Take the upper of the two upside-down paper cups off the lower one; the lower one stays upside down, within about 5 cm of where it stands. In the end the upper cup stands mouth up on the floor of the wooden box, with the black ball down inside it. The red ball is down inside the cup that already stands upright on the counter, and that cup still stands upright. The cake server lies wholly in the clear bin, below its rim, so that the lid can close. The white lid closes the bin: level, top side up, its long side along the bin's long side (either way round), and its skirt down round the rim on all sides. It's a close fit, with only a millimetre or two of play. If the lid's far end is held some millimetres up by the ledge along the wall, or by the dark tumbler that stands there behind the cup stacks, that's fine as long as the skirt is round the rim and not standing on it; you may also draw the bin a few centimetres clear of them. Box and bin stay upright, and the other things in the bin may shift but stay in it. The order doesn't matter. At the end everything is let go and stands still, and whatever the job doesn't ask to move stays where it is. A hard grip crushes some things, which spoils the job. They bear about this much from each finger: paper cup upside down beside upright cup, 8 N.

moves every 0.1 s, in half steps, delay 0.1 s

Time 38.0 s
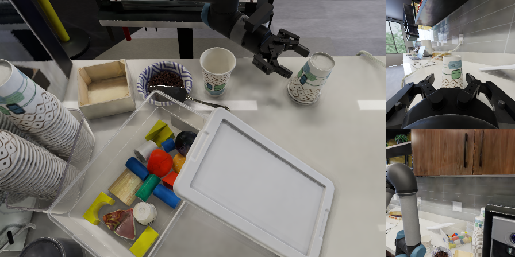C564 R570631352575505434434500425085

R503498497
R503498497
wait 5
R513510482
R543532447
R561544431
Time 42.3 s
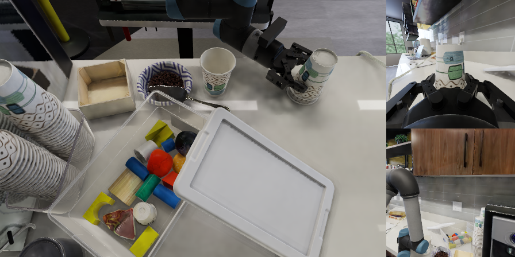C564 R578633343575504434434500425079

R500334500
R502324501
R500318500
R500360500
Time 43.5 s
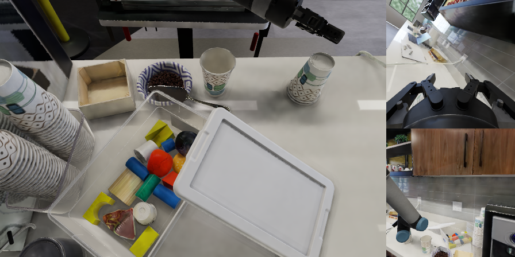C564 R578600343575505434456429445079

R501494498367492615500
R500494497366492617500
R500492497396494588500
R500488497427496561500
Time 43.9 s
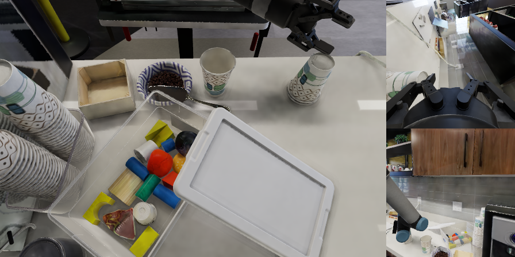C564 R578600343575505434499400491079

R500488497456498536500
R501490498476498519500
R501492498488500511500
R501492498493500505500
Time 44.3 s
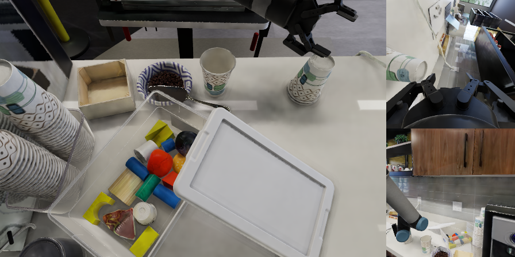C564 R578600343575505434519403515079

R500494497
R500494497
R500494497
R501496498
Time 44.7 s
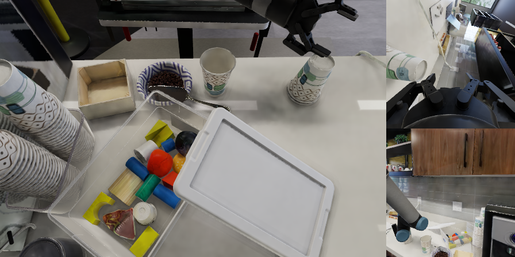C564 R578599343575505434520403516079

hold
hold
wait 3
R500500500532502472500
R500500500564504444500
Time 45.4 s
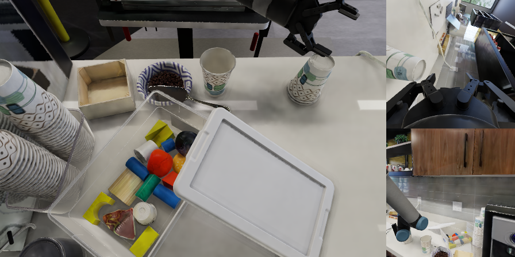C564 R578599343575504434520403517079

R500500500593504419500
R500502500613506402500
R499502502623506392500
R499502502629506389500
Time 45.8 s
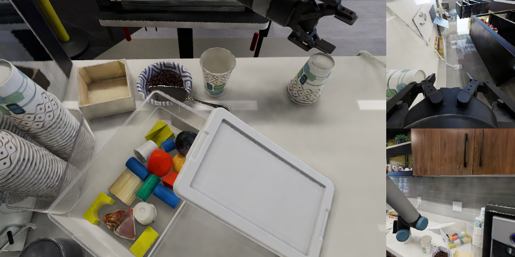C564 R578598343575504434491402484079

R499502502630508388500
R500502500631508386500
R500500500631508386500
R500500500631508386500
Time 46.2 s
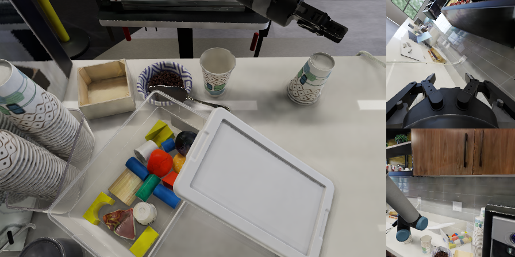C564 R578599343575504434450438439079

R500512500601506413506
R500524500570504439506
R500536500541502464506
R499546502521500481506
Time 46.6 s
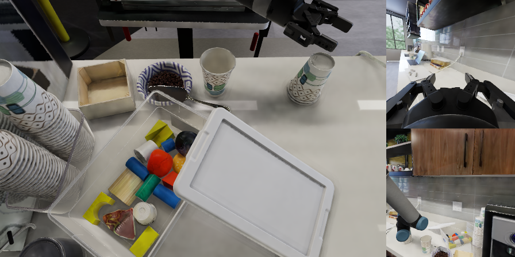C564 R578599343575504434435491425081

R500552503511500491500
R500554503505500497500
R499544504
R499546504
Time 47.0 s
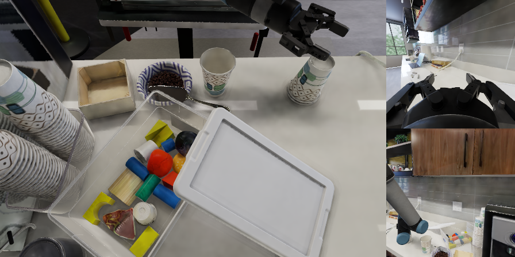C564 R578604342575504434434499425085

R499546504
R499550504
R500552503
R500554503
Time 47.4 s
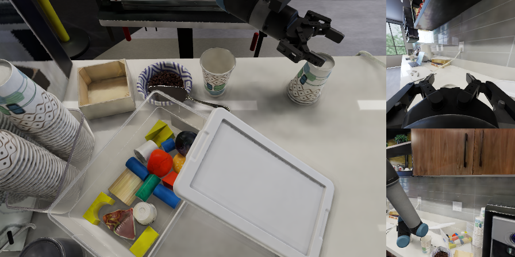C564 R578609342575504434434499425085

R500556503
R499546504
R499546504503500500494
R499546504503500500494
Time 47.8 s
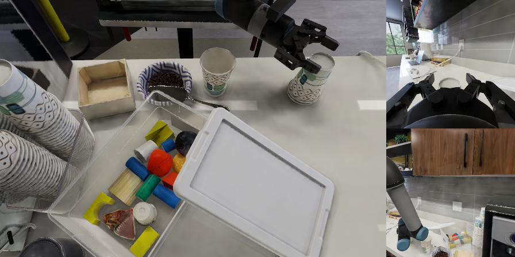C564 R578615342575504434434499425085

R499548504503500500494
R499552504
R499552504
R499550504
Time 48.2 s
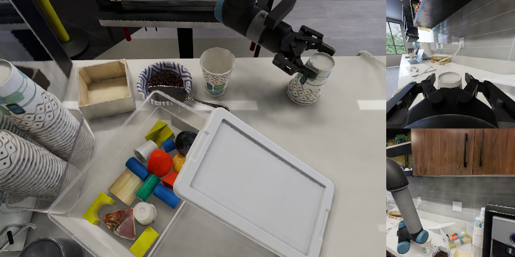C564 R578620342575504434434500425079

R499546504
R499542504
R499538504
R499536504
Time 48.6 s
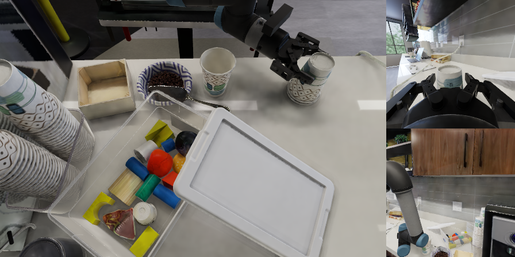C564 R578625342575504434434500425079

R499532504
R499530504
R499528504
R499526504
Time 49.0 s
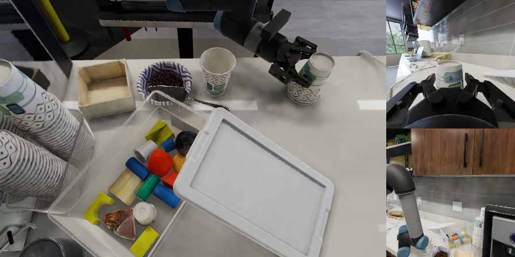C564 R578628342575504434434500425079

R499524504
R500522503
R500520503
R500518503
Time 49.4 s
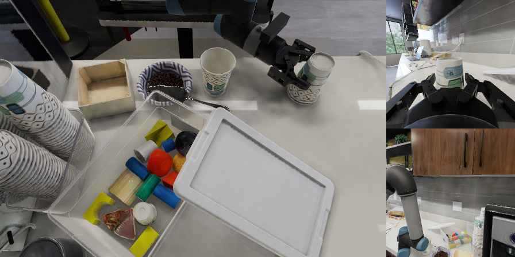C564 R578631342575504434434500425079

R500516503
R499514502
R499514502
R499512502
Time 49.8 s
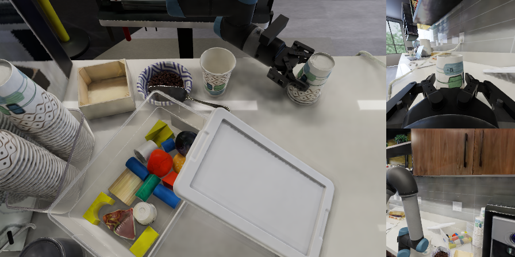C564 R578632343575505434434500425079

R499512502
R499512502
R499512502
R499512502
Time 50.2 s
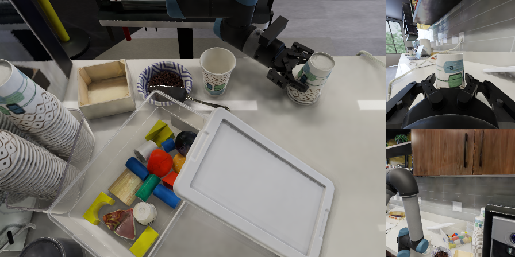C564 R578633343575505434434500425079

R499512502
R499512502
R500512500
R500510500
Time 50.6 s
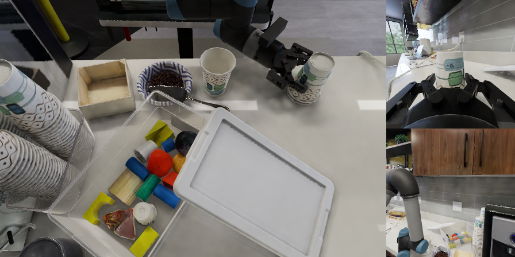C564 R578634343575505434434500425079

R500508500
R499508502
R499506502
R499504502
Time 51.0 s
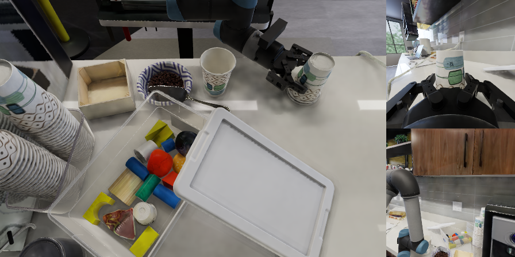C564 R578635343575505434434500425079

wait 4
R500502500
hold
R500504500
R500506500
R500506500
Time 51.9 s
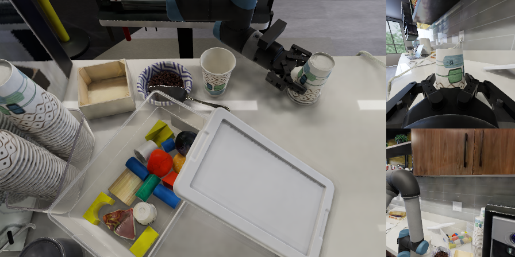C564 R578636343575505434434501425079

R500506500
R500506500
R500504500
R501504498
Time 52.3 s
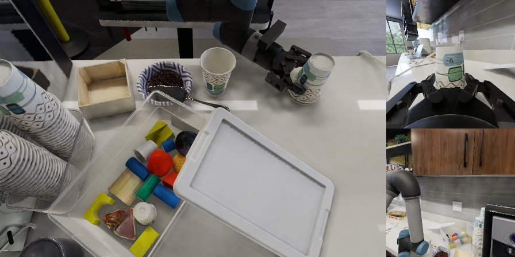C564 R578637343575505434434501425079

R501504498
R501506498
R501506498
R501504498
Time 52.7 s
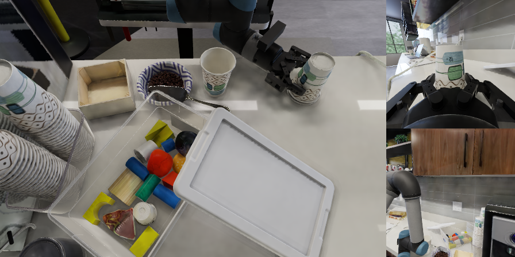C564 R578637343575505434434501425079

R500500500
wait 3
R500496500
R500492500
R500470500
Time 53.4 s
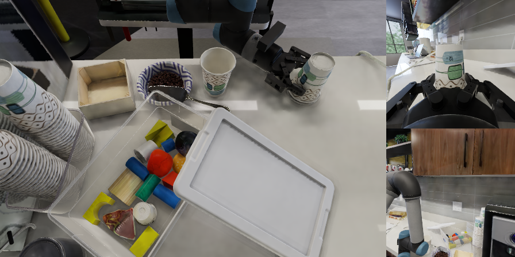C564 R578638343575505434434501425079

R500450500
R500454500
R500464500
R500478500
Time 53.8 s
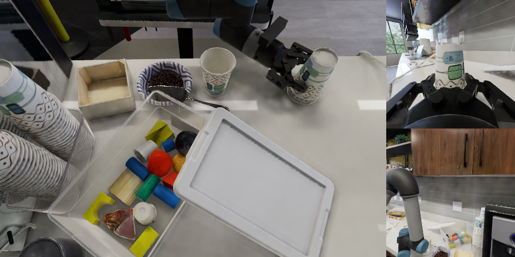C564 R578633343575505434434501425079

R500488500
R500494500
hold
hold
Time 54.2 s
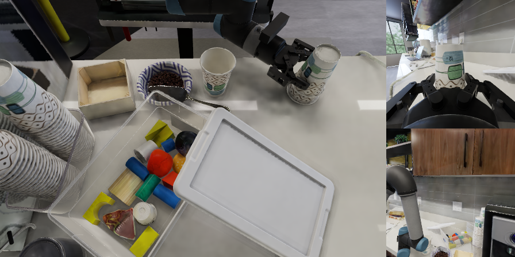C564 R578631343575505434434501425079

R500504500
R500504500
R500504500
R500504500
hold
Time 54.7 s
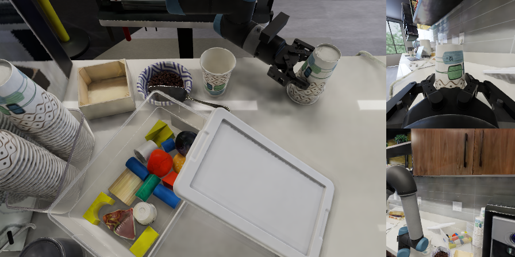C564 R578631343575505434434500425079

hold
hold
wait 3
R500458500
R500414500
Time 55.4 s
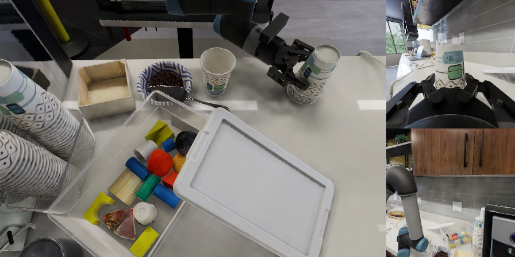C564 R578631343575505434434501425079

R500374500
R500348500
R500332500
R500326500
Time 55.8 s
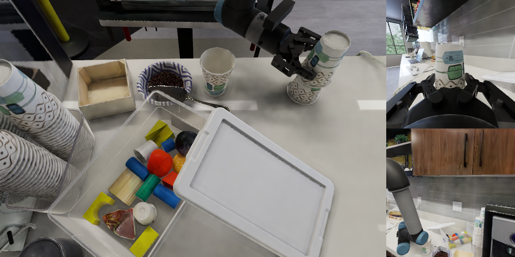C564 R578619343575505434434501425079

R500364500468498528500
R500404500436496556500
R500444500407494581500
R500470500387492598500
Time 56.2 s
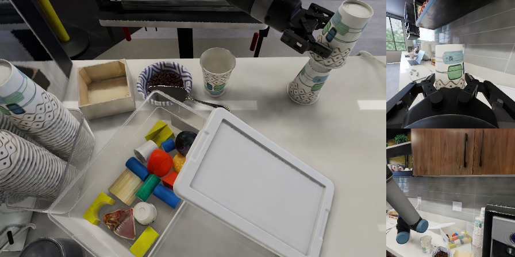C564 R578602343575505434435486425079

R501484498378492606500
R501490498371492611500
R501492498370492612500
R501494498369490614500
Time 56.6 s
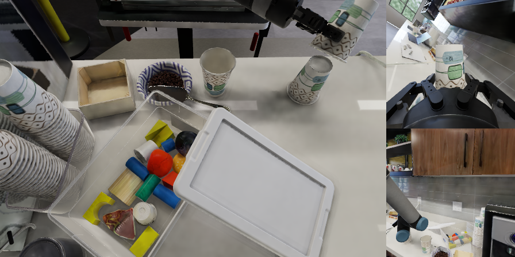C564 R578600343575505434456429445079

R500494500369490614500
R500496500367490615500
R500492500399492587500
R501490498430496561500
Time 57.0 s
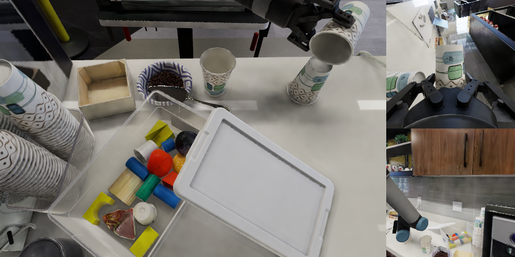C564 R578600343575505434499400492079

R501490498459498536500
R501490498479500519500
R501492498489500509500
R500492500495500503500
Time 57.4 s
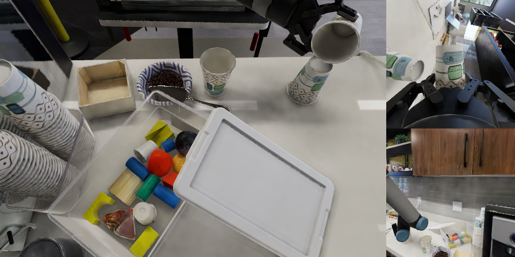C564 R578600343575505434519403514079

R500494500
R500494500
R500496500
hold
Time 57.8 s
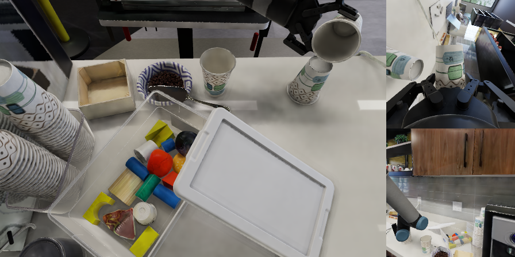C564 R578599343575505434520403516079

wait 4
R487500497497502503500
R452494485492510509500
R401486474483520517500
R341476464473534529500
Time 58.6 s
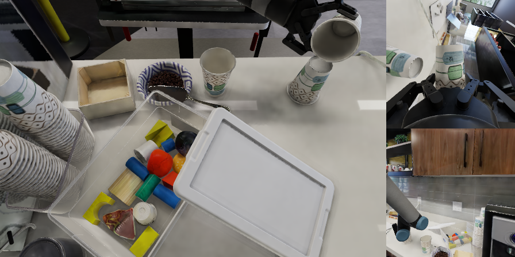C564 R576598342574505433522404517079

R287472463463546540500
R244468471459558551500
R291476482466548542500
R278480495466552550500
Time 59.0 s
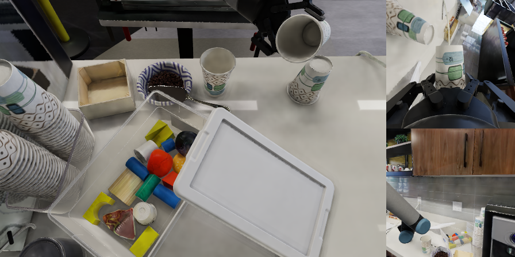C564 R553595338561504421539411525079

R272484511468556556500
R259488523468562565500
R262492536473564569500
R284498544478560566500
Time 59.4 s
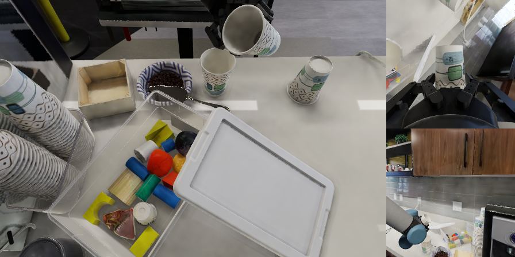C564 R526592338540503408563427525079

R320502544485552558500
R368504537489540543500
R415504525494526529500
R452504517497516516500
